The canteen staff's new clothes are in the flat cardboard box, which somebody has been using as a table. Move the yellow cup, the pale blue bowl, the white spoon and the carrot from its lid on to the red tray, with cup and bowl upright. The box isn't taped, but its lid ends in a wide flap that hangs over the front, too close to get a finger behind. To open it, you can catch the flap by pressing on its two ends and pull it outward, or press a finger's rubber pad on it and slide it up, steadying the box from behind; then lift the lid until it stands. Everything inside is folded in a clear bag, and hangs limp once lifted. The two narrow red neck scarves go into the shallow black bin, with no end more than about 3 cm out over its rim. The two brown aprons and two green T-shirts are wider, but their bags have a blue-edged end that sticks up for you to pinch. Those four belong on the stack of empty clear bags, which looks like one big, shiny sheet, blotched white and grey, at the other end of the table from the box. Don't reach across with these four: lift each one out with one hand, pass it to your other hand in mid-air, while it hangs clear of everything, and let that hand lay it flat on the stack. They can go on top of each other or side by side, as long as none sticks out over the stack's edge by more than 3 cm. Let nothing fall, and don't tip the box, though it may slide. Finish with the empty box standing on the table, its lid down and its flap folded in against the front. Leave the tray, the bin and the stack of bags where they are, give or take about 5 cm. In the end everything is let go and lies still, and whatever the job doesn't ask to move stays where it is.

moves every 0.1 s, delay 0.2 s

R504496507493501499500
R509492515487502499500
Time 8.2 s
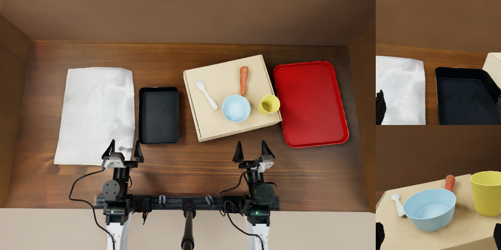C579 R561711274495502600599515504095 L440714275505508600599488496095

R513482521483503498500
R514470523485502498500
R513471524484502497500
R514476525484502497500
R515478527484502497500
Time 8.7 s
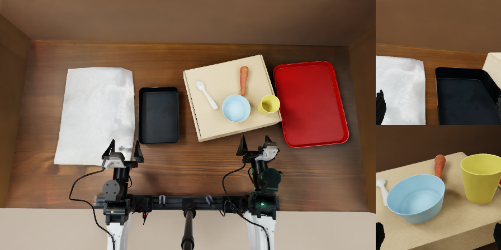C579 R565712280499529596599515496095 L440714275505508600599488496095

R517479528484502497500
R517480529485502497500
R518481529485503496500
R519483529484503496500
R522482531485504495500
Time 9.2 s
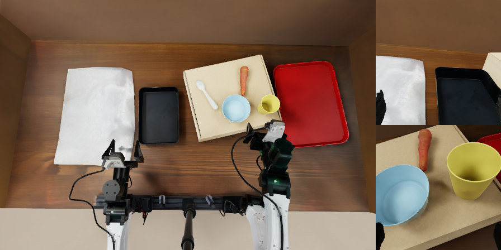C579 R571711290501560580599512489095 L440714275505508600599488496095

R518483523493504495500
R518485521493504495500
R517487518491504496500
R518487523492504496500
R515488517496503496500
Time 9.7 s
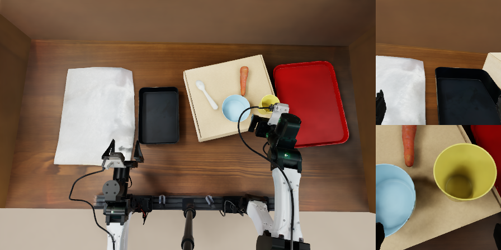C579 R575710298504577563599507485095 L440714275505508600599488496095

R514488514497503497500
R513488512497503497500
R513489514497503497500
R512490513497502497500
R512490513497502497500
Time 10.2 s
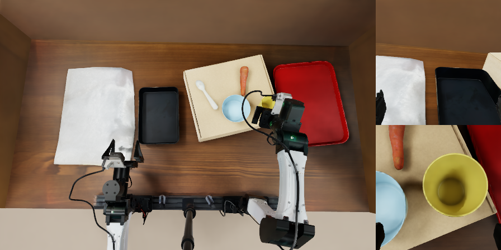C579 R578709302506584554598504482095 L440714275505508600599488496095

R513490513497503497500
R512491512497503497500
R511492509499502497500
R509492507501502498500
R508491505502502498500
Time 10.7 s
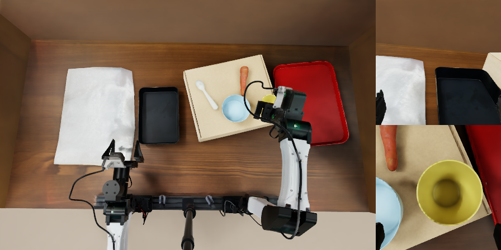C579 R580709305507588546598501481095 L440714275505508600599488496095

R508491505502502498500
R508492505502502498500
R506494504
R503497503
R502499502
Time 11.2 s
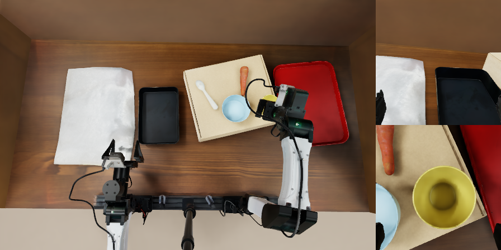C579 R582707306509588547598500480095 L440714275505508600599488496095

hold
hold
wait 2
R501511506
R502523512
R502522509
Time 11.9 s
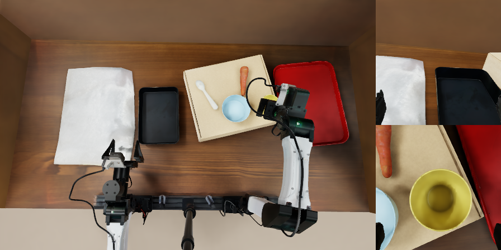C579 R583707307510587547598500480095 L440714275505508600599488496095

R501531503496500501500
R501530504497500501500
R501532505497500501500
R499527500496500501500
R499524498496500501500
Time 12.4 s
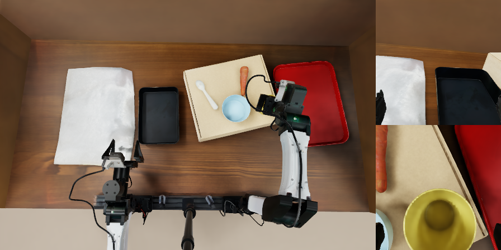C579 R584711313511586550598500479095 L440714275505508600599488496095

R499521499
R499522500
R499523498497499501500
R499521498497499501500
R499520498497499501500
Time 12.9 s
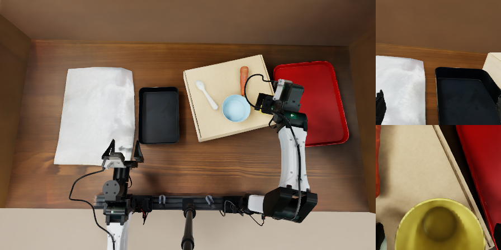C579 R585717315511586550598500479095 L440714275505508600599488496095

R498520498497500501500
R498519497497500501500
R497517495497500501500
R497515494497499501500
R497514494497499501500
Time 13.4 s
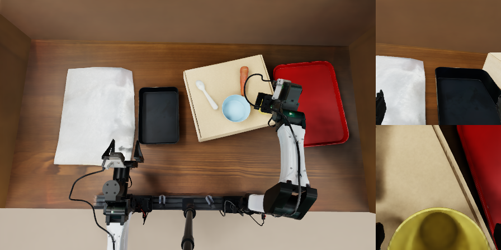C579 R585720317511586550598499479095 L440714275505508600599488496095

R497513494497499501500
R497513494497500501500
R497513494497500501500
R498510496
R498505498
R498502499
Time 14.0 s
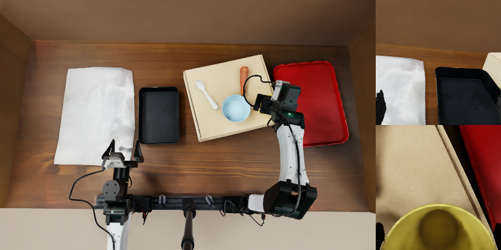C579 R585723316511587548598499479095 L440714275505508600599488496095

hold
hold
hold
R499499501500500500469
R499499501500500500469
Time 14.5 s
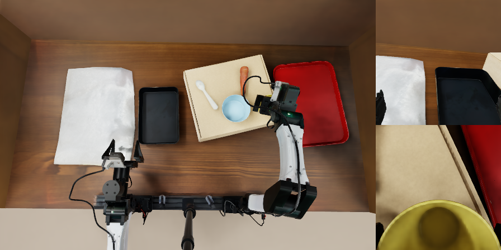C579 R585724316511588547598499479095 L440714275505508600599488496095

R499499500500500500485
R500499500500500500491
R500499500500500500491
R500499500500500500491
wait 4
R505486500
R510473500
R521467503502502500490
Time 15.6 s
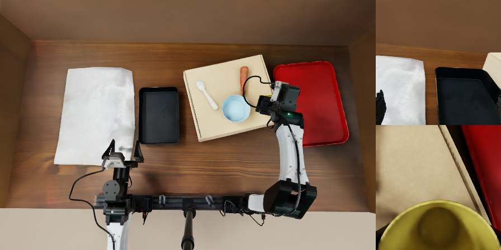C579 R585724315510588546598499479073 L440714275505508600599488496095

R534466508505504499490
R541479505504506499490
R542490503502506500490
R542495502502506500490
R542495503502507500490
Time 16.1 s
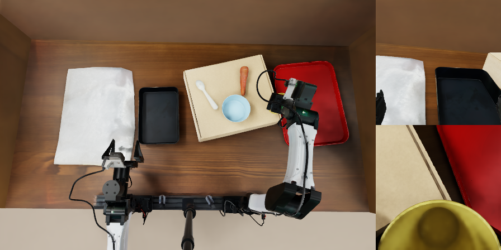C579 R595716314514588545596499472073 L440714275505508600599488496095

R543493503503507500490
R543492503503507499490
R543494502502507499490
R543495502502507499490
R543497502502507500490
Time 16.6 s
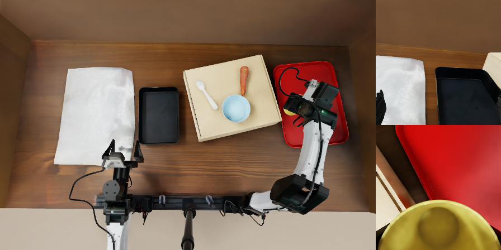C579 R613717313519588543592499461073 L440714275505508600599488496095

R543499502502507500490
R543502502502507499490
R542504501502507499490
R542506501502507499490
R543506503503508498490
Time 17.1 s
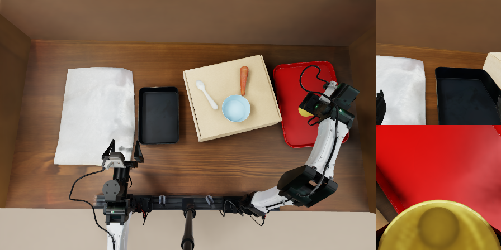C579 R630720312524589539586499450073 L440714275505508600599488496095

R544506503503508498490
R544507502503508498490
R545507502503509498490
R545507502503510498490
R545507502503510498490
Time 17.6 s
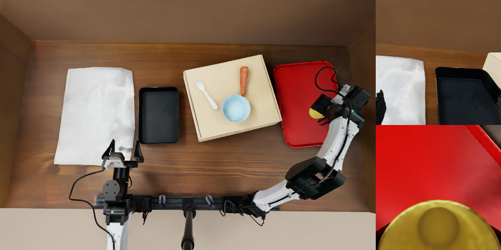C579 R645727311527589536581500441073 L440714275505508600599488496095

R546507501503511498490
R545509500503511498490
R540509499502510498490
R530505499502508498490
R523505500502506497490
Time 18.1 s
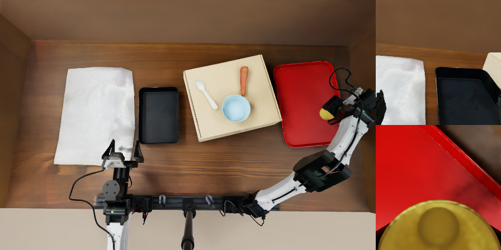C579 R661734311531589534574500432073 L440714275505508600599488496095

R519504500502505497490
R518505500502505498490
R516505499502504498490
R514504500502504498490
R511502499502503498490
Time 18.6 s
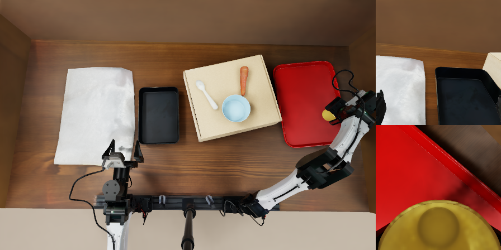C579 R666739310533589532571500429073 L440714276505508600599488496095

R509505498501503499490
R508509498501503499490
R507513496
R505515494
R503514493499503501490
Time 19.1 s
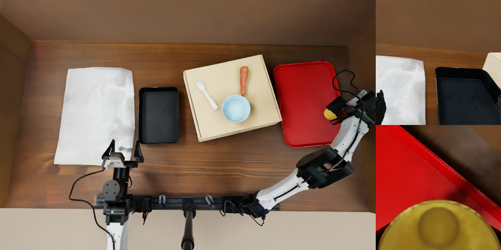C579 R669739312535587535570500429073 L440714276505508600599488496095

R504511494499503501490
R504508494499503501490
R505507494
R505506494
R505506495
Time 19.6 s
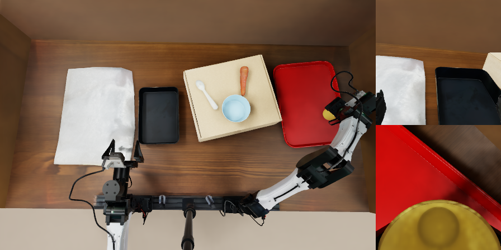C579 R668741311535587534570500428073 L440714276505508600599488496095

R504506495
R503504497
R501501499
hold
hold
hold
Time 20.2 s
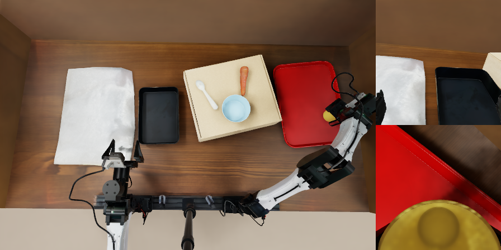C579 R669743310535588533568500427073 L440714276505508600599488496095

R500500500500499500522
R500500500500499500522
R499500500500499500514
hold
hold
hold
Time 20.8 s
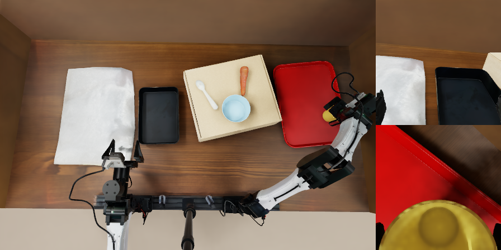C579 R670743310535588533568500427094 L440714276505508600599488496095

R495487496
R491474492
R487460489
R486444489502499497500
R482434493505496495500
R476436495505494496500
R466449498504490498500
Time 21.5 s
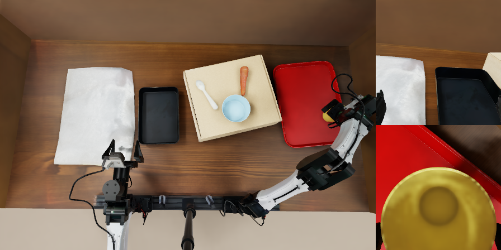C579 R665742306531591529568500427094 L440714276505508600599488496095

R459460501503488499500
R454466503503485500500
R450466506504484500500
R451465506505484500500
R451465505505484500500
